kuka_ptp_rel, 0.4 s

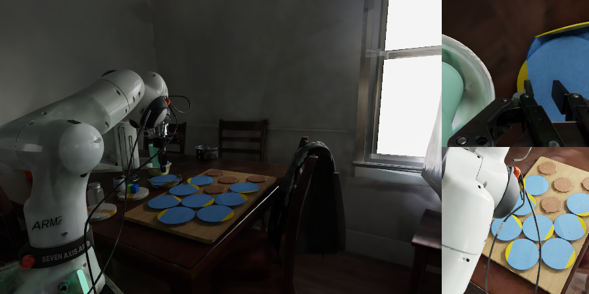R joints 20 64 40 -59 -39 107 -101, 572 494 57, -4 -7 -100, -38 -92 8, 29. Camera -123 -622 437, 69 69 -21, 70 -71 -4

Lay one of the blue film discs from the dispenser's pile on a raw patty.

PTP_REL {A1 -0.78, A2 -2.02, A3 -3.74, A4 -0.95, A5 4.44, A6 2.25, A7 28.19}
GRIP(34.7)
